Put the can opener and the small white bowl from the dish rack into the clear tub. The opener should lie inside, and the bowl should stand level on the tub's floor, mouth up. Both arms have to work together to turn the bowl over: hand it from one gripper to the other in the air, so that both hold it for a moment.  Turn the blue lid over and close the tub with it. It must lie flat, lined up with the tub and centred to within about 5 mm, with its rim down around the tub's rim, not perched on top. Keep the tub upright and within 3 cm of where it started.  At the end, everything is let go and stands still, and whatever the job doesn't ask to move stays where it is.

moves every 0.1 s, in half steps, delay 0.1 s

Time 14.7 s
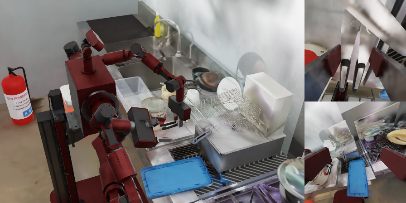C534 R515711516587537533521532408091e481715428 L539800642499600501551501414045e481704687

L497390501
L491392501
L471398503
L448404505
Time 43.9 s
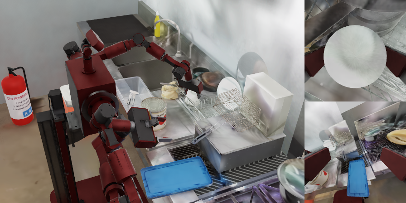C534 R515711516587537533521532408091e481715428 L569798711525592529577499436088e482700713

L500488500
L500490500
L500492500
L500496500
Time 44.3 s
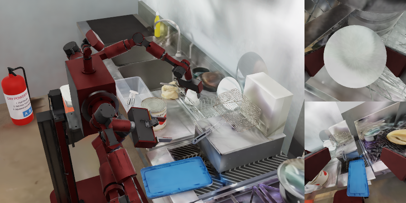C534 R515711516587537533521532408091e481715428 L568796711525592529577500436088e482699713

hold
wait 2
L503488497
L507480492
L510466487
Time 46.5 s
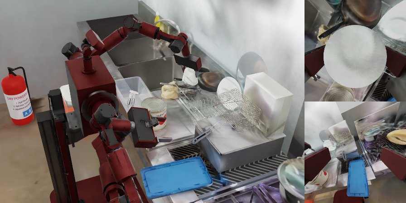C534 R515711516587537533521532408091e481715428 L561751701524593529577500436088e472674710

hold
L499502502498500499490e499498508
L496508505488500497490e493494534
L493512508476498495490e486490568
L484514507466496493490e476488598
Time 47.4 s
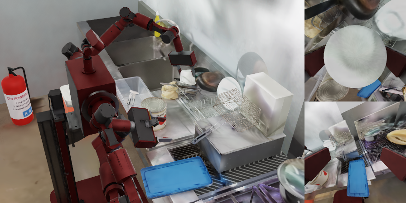C534 R515711516587537533521532408091e481715428 L555753700533594492577468445088e462671741

L438436471439494480490e408520644
L432422471440494478490e399528634
L429416474445496480490e401534613
L428412480450496480490e403538597
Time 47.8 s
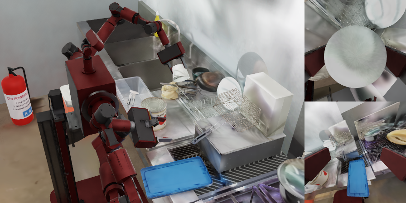C534 R515711516587537533521532408091e481715428 L541740693546576455572438469088e443675769

L436424487459496484490e417534573
L448438490470498488490e436530552
L466462493483500493490e463518528
L488486497493500497490e485506511
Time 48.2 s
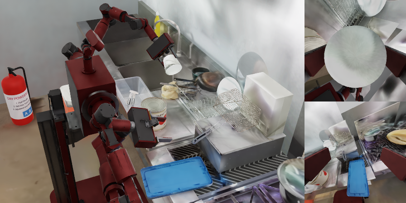C534 R515711516587537533521532408091e481715428 L529726690554557438566425488088e428681784

L497496501
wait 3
R499500502e498498499
R498496510501498503500e496492500
R499490519501494503500e494484500
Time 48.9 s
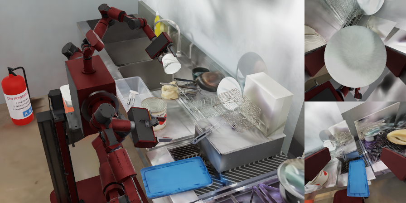C534 R515711517587537533521532408091e481714428 L528725690555555437565425490088e426682785

R499484530500492504500e493476501
R497480540501490507500e490464503
R498476549501486507500e492460503
R500472558503484510500e493452506
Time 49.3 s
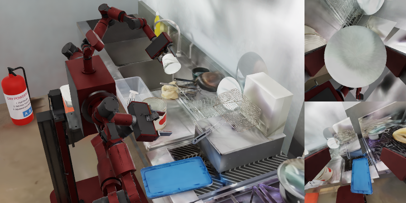C534 R515707524583540539526534410091e480708429 L528725690555555437565425490088e426682785

R503468568504482510500e496442511
R506466578504480510500e502434516
R508466587504480512500e508426523
R513466598506478513500e519420529
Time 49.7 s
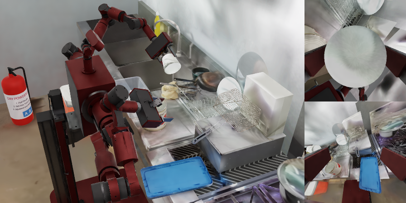C534 R516700540573544552536539415091e480696432 L528725690555555437565425490088e426682785

R517466608507476514500e530420538
R521470616509476516500e542420545
R526474624509474516500e556422555
R529482632510472517500e567430563
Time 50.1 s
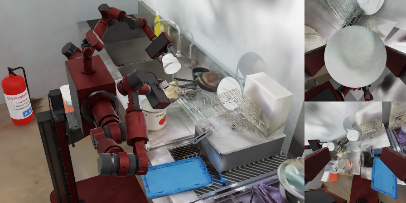C534 R519692563558547567546549426091e487679440 L528725690555555437565425490088e426682785

R530490637514474519500e580440570
R530498641516474519500e591452579
R530506646518472520500e601466588
R528516645519474523500e606484592
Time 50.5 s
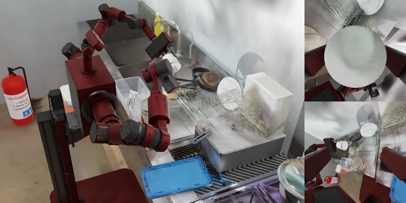C534 R526689593536544582553563443091e504668455 L528725690555555437565425490088e426682785

R525526641521476523500e610502598
R522534638523476524500e611522600
R520538628525478525500e605540598
R515546624526480526500e603558599
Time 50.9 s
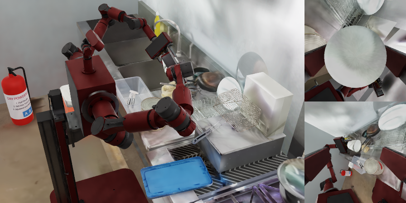C534 R531693623514533593550579464091e526670476 L528725690555555437565425490088e426682785

R511548614526484526500e591572595
R507552606528486526500e585586594
R503554594530488527500e572598589
R502556582528490526500e560604582
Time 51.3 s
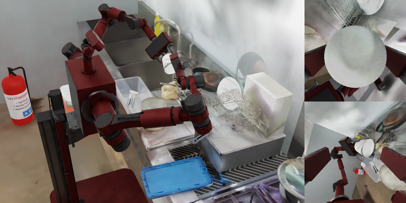C534 R534703646498513599536592488091e545685495 L528725690555555437565425490088e426682785

R502554572526494526500e547606577
R502554559525496525500e535608568
R497550551524498527500e528616561
R499548540523500522500e517606554
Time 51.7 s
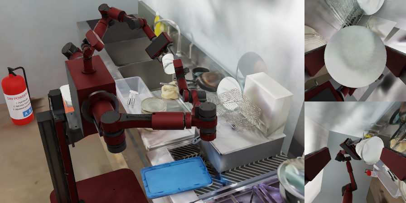C534 R534713661493492599519598509091e555707511 L528725690555555437565425490088e426682785

R498544532521502523500e507594546
R499540525518502520500e502584539
R499532519514502514500e498568532
R497526514511502511500e497552525
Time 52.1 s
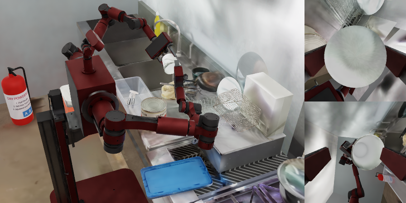C534 R535721667497477597505597523091e557726520 L528725690555555437565425490088e426682785

R498518510509502510500e497540518
R498512506504502506500e498524510
R497504501e499508504
hold
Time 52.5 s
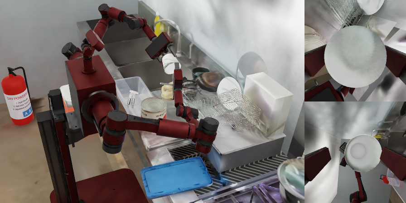C534 R535725669499472596500596528091e556733523 L528725690555555437565425490088e426682785

hold
hold
hold
R498496506500500500460
R494490510500500500460
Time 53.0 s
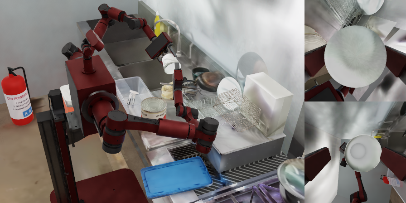C534 R534725669500472596500596528079e556733523 L528725690555555437565425490088e426682785

R489480517500500500466
R486472525500500500479
R483472528500498500483
R483476526500498500488
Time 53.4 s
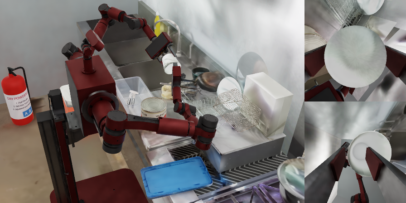C534 R532720673500472596500596528032e556732527 L528725690555555437565425490088e426682785

R489480522
R492482520
R494488515
R494492509
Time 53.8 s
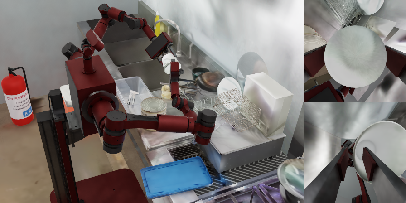C534 R530716677499472596500596528025e556729532 L528725690555555437565425490088e426682785

R499498504500500500475
R499498502500500500475
R500498500500500500495
R500500500500500500495
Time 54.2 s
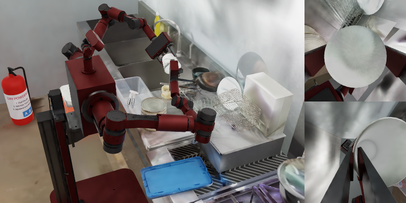C534 R529716678499472596500596528006e556728533 L528724690555555437565425491088e426682785

R500500500500500500495
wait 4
L500500500500500500514
L500500500500500500505
hold
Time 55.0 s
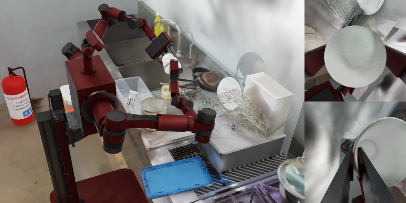C534 R529716678499472596500596528006e556728533 L528724690555555437565424491092e426682785

hold
hold
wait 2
L496496509
L492492520
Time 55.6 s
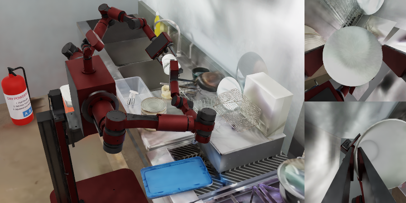C534 R529716678499472596500596528005e556728533 L528724690555555437565424490093e426682785

L494492519
L488476536
L480458556
L484456552
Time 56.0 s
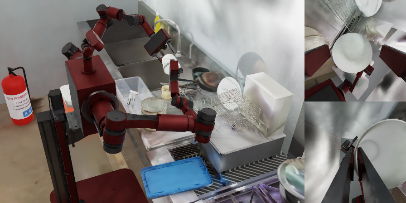C534 R529716678499472596500596528005e556728533 L526720697555555437565425490092e422684788

L488464536
L493482519
L498496506
hold
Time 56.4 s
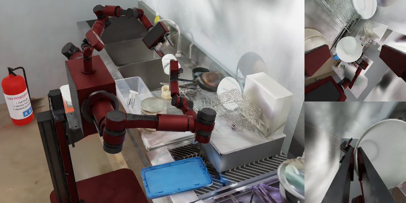C534 R529716678499472596500596528005e556728533 L524714704555555437565424491092e417685790

hold
L488502502508504497500e496494499
L461510510529516492500e481484499
L428518525553528487500e464472499
L405522544569538482500e449466499
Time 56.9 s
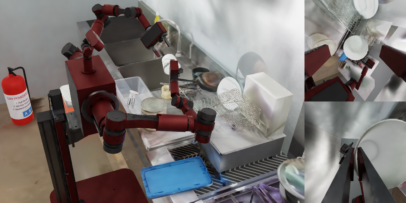C534 R529716678499472596500596528005e556728533 L518716705552562441560425474092e414683790

L392524567583544481500e436462498
L391520586587544483500e432466497
L398510599585540487500e431470496
L415500595574532493500e441478496
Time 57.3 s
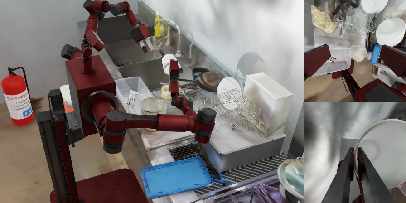C534 R529716678499472596500596528005e556728533 L495721721546584471533453418092e402676790

L432494578560526496500e452484496
L461492549536514497500e470492499
L486496520512504498500e487498499
L497498503
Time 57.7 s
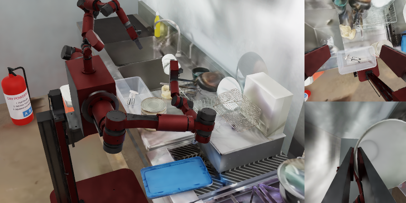C534 R529716678499472596500596528005e556728533 L483721734546589496518486403092e393673789

hold
hold
hold
R496502505499500497495e500500504
R485508516495498491495e499496513
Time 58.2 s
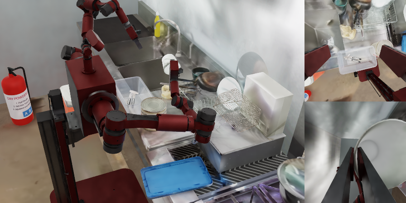C534 R529716678499473596501596527005e556728534 L482721735546588496518486403092e392673789

R472514528490496483495e497488523
R460520540487492473495e497482535
R447528552484490465495e493476545
R438536557480488458495e489472554
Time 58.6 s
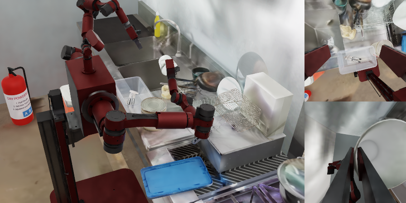C534 R523720685491482598516597520005e555725540 L482721735546589496518486403092e392673789

R431542559476484452495e487468559
R423548558475482445495e482462566
R418554554474478442495e476458572
R416560548472474439495e470456574
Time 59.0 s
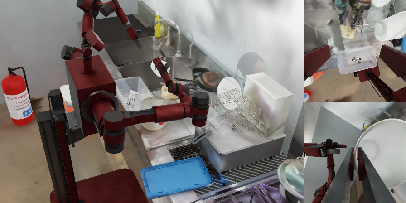C534 R508730697477506597550586507005e552718553 L482721735546589496518486403092e392673789

R422564540475472434495e465452577
R424566528474468436495e460454574
R428568519472466435495e453452576
R434564508473464438495e449452574
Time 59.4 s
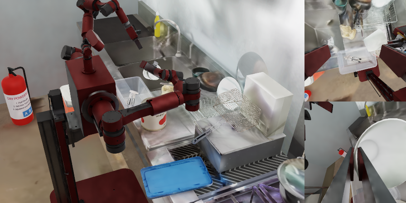C534 R492745705467539586584553508005e544708568 L482721735546588496518486403092e392673789

R441564496472460439495e444456570
R449558486472460441495e441458567
R459552477474462447495e442462559
R466544471474462451495e442466554
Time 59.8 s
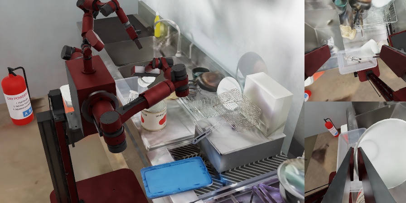C534 R481758703470570565595515528005e532699583 L482721735546588496518486403092e392673789

R471536469475462455495e441470550
R477530465474466462495e444474542
R482524465477470467495e449478536
R486516471481472473495e456482530
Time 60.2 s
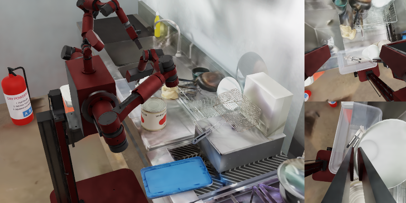C534 R476766696481588543585493552005e521693592 L482721735546588496518486403092e392673789

R491512475484478481495e465488523
R493508480488486487495e474492516
R496504490492492493495e486496509
Re494498504
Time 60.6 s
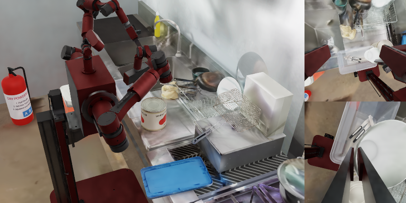C534 R474768691488594531576489564005e514691597 L482721735546589496518486403092e392673789

hold
hold
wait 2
R500512500
R501524498
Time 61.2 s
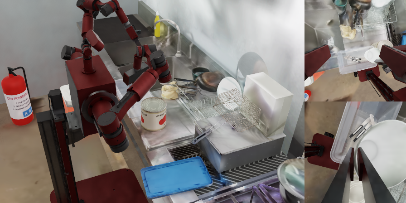C534 R474768691488595530575489565005e513691598 L482721735546588496518486403092e392673789

R498528499
R498518499
R500516500
R500524500
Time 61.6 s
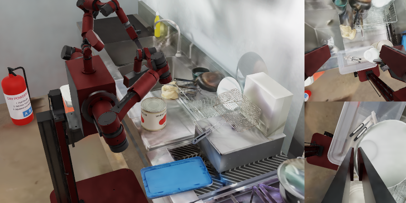C534 R474773691488595530575489565005e514693598 L482721735546588496518486403092e392673789

R500528500
R500528500
R500528500
R498528499
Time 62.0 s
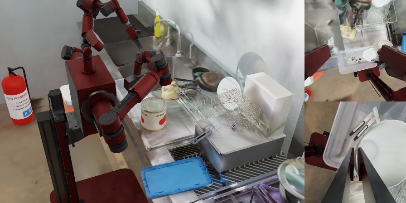C534 R474778691488595530575489565005e514696598 L482721735546588496518486403092e392673789

R498528499503500499495
R500528500
R500528500
R500528500
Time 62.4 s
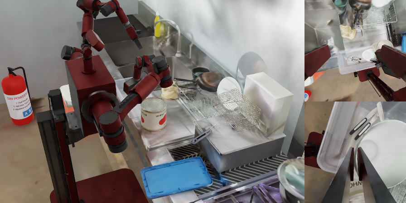C534 R474785691489594531575487565005e515699599 L482721735546588496518486403092e392673789

R500528500
R500528500
R498528499
R498528499
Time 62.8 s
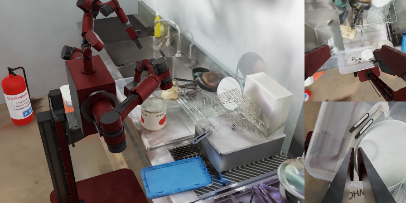C534 R474791691489594531575487565005e516702600 L482721735546588496518486403092e392673789

R500516500
R500516500
R500524500
R500530500
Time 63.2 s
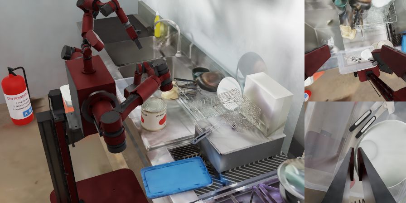C534 R474795691489594531575487565005e516705600 L482721735546588496518486403092e392673789

R499528502
R498526499
R498520499
R500516500
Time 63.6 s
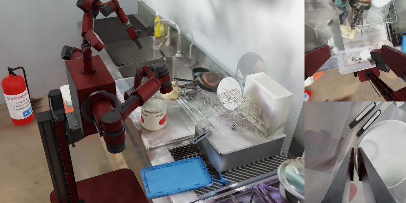C534 R474801691489594531575487565005e516708601 L482721735546588496518486403092e392673789

R500510500
R500506500
R500504500500502500525
R499502502500502500525
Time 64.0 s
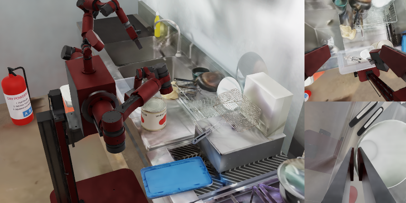C534 R474802691489594531575487565013e516709601 L482721735546588496518486403092e392673789

R500500500500500500509
hold
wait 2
R500488500
R500474500
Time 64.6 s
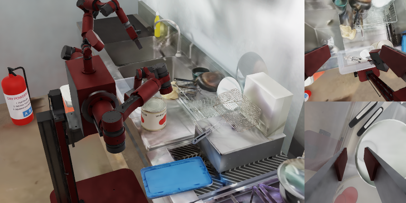C534 R474802691489594531575487565030e515709601 L482721735546588496518486403092e392673789

R501452498500500500515
R500436494500500500515
R500422478
R501412464
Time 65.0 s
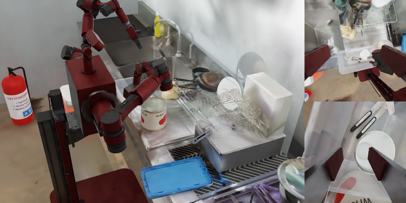C534 R473791690489594531575487565045e516702599 L482721735546588496518486403092e392673789

R504418446
R506426431
R508432421
R510436416
